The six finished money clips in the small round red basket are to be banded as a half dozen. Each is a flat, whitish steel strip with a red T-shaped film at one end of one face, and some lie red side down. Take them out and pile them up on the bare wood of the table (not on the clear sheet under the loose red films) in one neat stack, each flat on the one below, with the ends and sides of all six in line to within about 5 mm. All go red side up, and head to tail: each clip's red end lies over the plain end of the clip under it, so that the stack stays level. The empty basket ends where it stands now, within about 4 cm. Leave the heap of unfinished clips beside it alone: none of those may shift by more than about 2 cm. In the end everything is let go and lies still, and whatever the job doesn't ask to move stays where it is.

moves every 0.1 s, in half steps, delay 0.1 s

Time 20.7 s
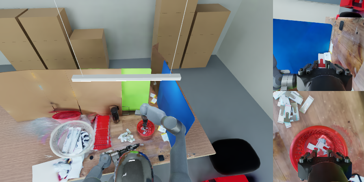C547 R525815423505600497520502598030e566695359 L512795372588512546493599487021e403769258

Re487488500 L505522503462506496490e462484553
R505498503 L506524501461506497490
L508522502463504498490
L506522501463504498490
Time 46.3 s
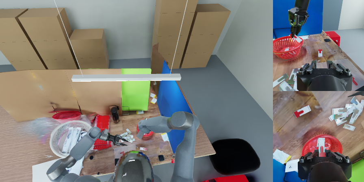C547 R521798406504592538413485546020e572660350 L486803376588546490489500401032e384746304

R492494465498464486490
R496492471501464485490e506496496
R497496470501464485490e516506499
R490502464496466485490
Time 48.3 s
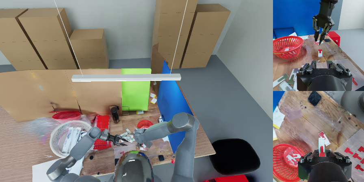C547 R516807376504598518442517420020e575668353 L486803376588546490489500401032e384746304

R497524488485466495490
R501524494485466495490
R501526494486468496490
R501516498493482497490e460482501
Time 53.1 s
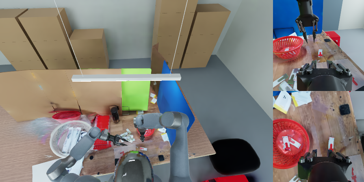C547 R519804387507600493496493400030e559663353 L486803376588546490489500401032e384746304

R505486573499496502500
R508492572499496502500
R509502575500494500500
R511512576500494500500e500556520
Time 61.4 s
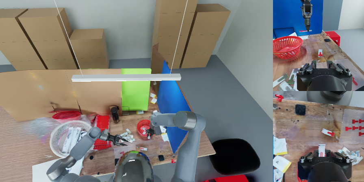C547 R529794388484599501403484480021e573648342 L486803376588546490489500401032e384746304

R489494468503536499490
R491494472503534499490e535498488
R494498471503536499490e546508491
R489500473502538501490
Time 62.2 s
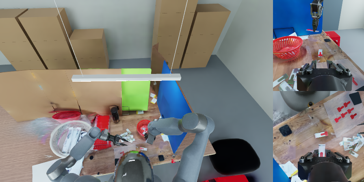C547 R527794380490598515408485537021e582648340 L486803376588546490489500401032e384746304

R488506479500536500490
R491508482500536500490
R490510484502536501490e516528512
R490510484502536501490e520534514
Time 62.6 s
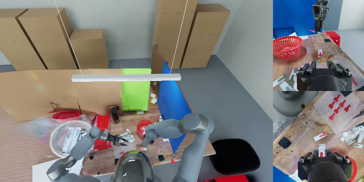C547 R525796377495598519422484561021e584651342 L486803376588546490489500401032e384746304

R488512483499538502490
R488512488499536502490
R488516492499536502490
R490518493499538502490
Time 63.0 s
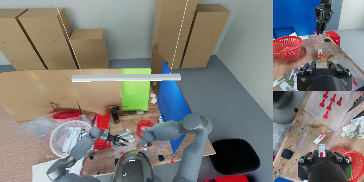C547 R524798375499598519439485578021e585657344 L486803376588546490489500401032e384746304

R490520498499538502490
R489522499499538502490e476516518
R490526502496538503490e464506516
R495526506497536501490
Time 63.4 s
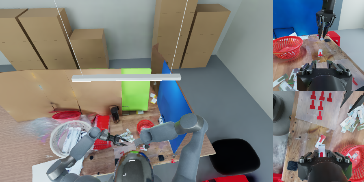C547 R522804373503599516467486593021e583664349 L486803376588546490489500401032e384746304

R498532510495536502490
R497536507493536506490
R502522510496522503490e473498505
R503518508495516502490e469492505
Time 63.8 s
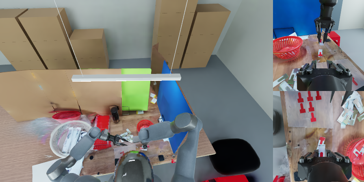C547 R522810373504599510489491599021e578667351 L486803376588546490489500401032e384746304

R499516511495518502490
R501520512495520502490
R499516506496514503490e476496504
R498512508496512503490e469486501
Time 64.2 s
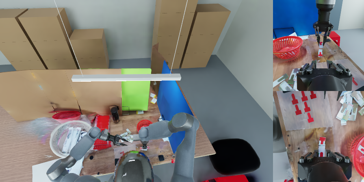C547 R521814373502600505501495600021e574668353 L486803376588546490489500401032e384746304

R504508511497510501490
R502510510496512503490
R500514504494512504490
R500510504496510503490e483498503
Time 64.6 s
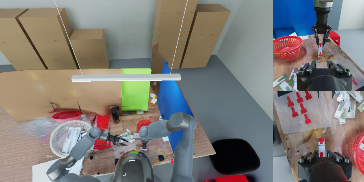C547 R521816374502600502507498600021e571667353 L486803376588546490489500401032e384746304

R500504504e480490500
R501498507
R502496505
R502496505
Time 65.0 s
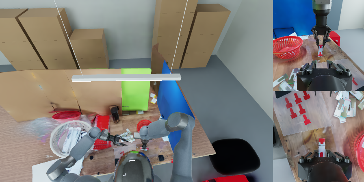C547 R521818374501600501510499599021e569667354 L486803376588546490489500401032e384746304

R502496505
R500498504
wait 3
R490504502
R483510503498500499490
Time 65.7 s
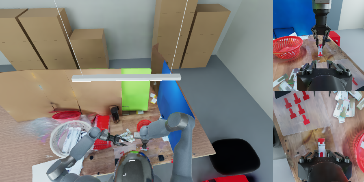C547 R521818374501600501511499599021e569667354 L486803376588546490489500401032e384746304

R479512501
R483510499
R486508498
R489512499
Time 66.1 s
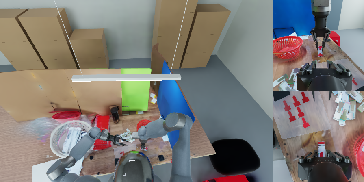C547 R518819375501600500511500599021e566669355 L486803376588546490489500401032e384746304

R493514501
R496512498
R498508499
R498506499
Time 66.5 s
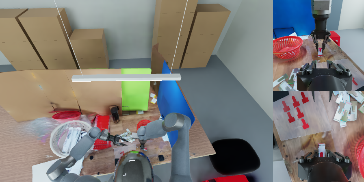C547 R517821375501600500511500599021e565671355 L486803376588546490489500401032e384746304

R498506499498500499506
R498504499
R501502498500500500514
R501502498
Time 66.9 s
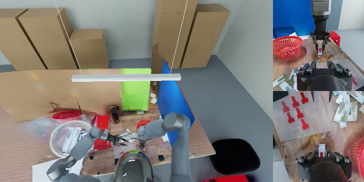C547 R517822375501600500511500599022e565672356 L486803376588546490489500401032e384746304

R500504496500500500496
R499502497500500500490
R501502498500500500504
R500500500500500500508
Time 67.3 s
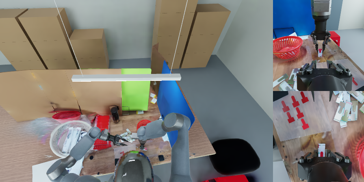C547 R517822375501600500511500599025e565672356 L486803376588546490489500401032e384746304

R500500500500500500506
hold
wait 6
R501472507497490501500
R502444514497482501500
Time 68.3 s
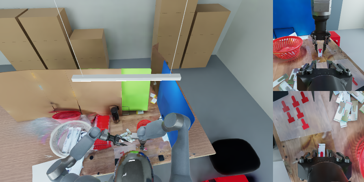C547 R517822374501600499509501600031e565671355 L486803376588546490489500401032e384746304

R504428537500474500500
R508428544500466500500
R512436563500462500500e509470485
R513446575500462500500e519492493
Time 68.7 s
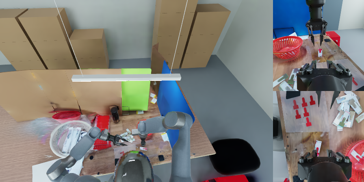C547 R518807381502600497483503599031e564662352 L486803376588546490489500401032e384746304

R511464580499466502500
R509476579499468502500
R510488558500480500500e524530509
R512496559500478500500e533546514
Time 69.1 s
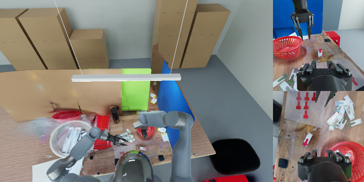C547 R521802395502600497461504592031e566663352 L486803376588546490489500401032e384746304

R508504563497470505500
R506502558501478503500
R510512558500480500500
R511524561497470501500e506572520
